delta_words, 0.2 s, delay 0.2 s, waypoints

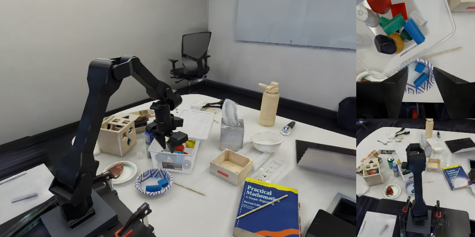R -54 498 747, 9 100 2, 70 -5 -71, 43. Camera 646, -1 44 90, 100 3 0

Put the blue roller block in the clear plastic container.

R left 53 down 16 near 53 cw 32 tipright 3 close 1
